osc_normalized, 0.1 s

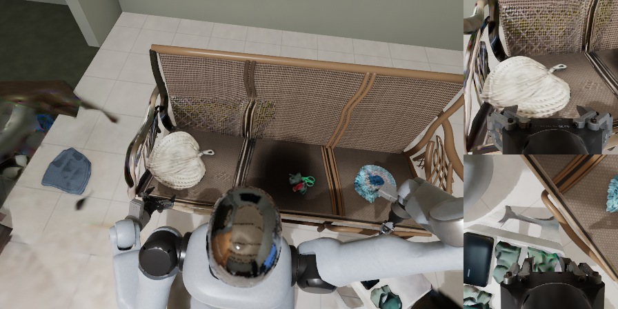R 208 -557 236, -11 -13 -98, 77 -64 0, 44. L 303 333 153, 79 -20 -57, -23 -97 2, 102. Camera -124 23 1285, 49 3 -87, 10 -99 2

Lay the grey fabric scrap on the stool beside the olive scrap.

[0.119, 0.115, -0.016, 0.022, -0.020, 0.127, 0.09, 0.000, 0.000, 0.000, 0.000, 0.000, 0.000, -1.00]
